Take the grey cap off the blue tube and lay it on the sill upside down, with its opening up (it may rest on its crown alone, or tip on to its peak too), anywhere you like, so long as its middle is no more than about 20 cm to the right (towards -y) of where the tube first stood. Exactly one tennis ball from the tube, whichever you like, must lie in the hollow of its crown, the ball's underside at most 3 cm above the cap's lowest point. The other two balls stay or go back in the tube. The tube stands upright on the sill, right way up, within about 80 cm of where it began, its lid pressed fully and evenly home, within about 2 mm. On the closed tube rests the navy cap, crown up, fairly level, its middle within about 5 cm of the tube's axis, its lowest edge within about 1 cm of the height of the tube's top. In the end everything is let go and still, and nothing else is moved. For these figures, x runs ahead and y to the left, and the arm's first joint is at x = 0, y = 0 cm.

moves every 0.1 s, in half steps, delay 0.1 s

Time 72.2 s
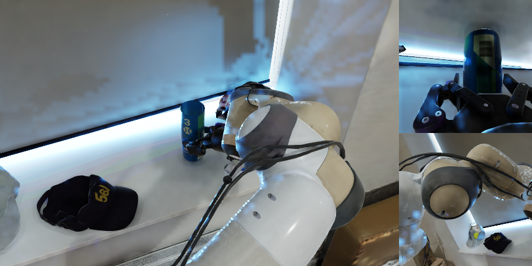C541 R495706483430542558436500423088e541606354

R496500481500496500500
R493502464499492497500
R512498450498494499500
R533494436497496501500
R561488430496502499500
R580484426495504497500
R563484438493504496500
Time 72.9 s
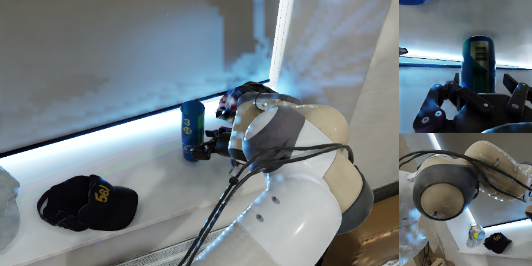C541 R502706477430541558436500423088e543605351

R556488448488508492500
R552492455485512490500
R557494468476522489500
R569494479468532486500
R562498486462536484500
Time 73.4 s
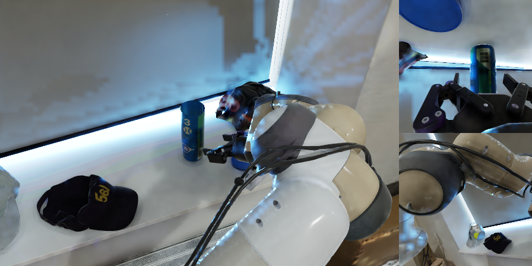C541 R513705473436545562430498429088e545600346

R550500490460538485500
R534504492458536487500
R527506492458538487500
R527508492460538488500
R529508493460538488500
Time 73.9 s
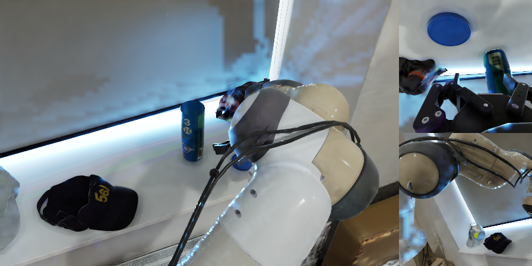C541 R522706475452561562416488446088e537593349

R527510492461536491500
R526512493460534492500
R527514496461536491500
R529516500461536491500
R529518500462536489500
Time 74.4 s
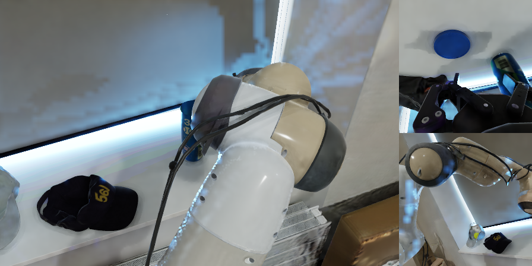C541 R526709476466578553407480470088e523589355

R528520502462536489500
R526522501462536489500
R524524499461534491500
R526524501462534489500
R527528503462534489500
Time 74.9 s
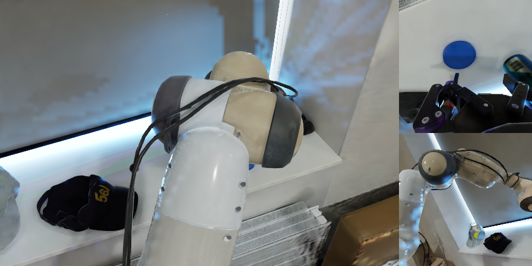C541 R529712476480589540402481492088e511589361

R529532507462534489500
R531538508463532487500
R534540511461532486500
R534540513462532484500
R528536512473526487500
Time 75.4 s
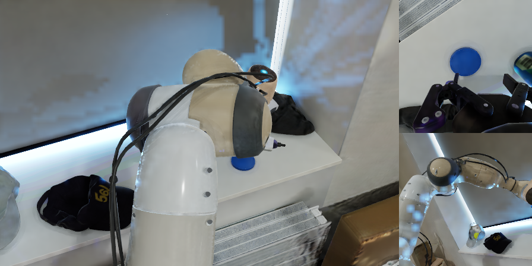C541 R533714476490597521402487514088e501594366

R529532514482522488500
R530528513485518490500
R532524509485518490500
R534520511485518490500
R532520509484518487500
